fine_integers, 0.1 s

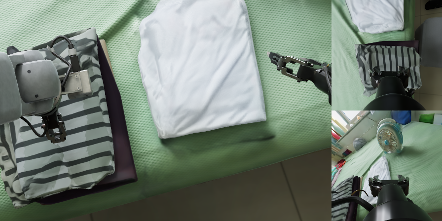R 532 -325 136, 71 27 -65, -11 -87 -48, 87. L 514 161 105, 16 1 -99, -99 -2 -16, 88. Camera 126 12 1168, 31 -6 -95, -20 -98 0
53198,-32514,13633,-24948,3980,-10072,8714,51378,16087,10453,-21616,21115,-1652,8780

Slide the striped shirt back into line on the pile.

53170,-32505,13615,-24953,3976,-10080,8775,51731,15236,10172,-21517,21323,-1591,8780
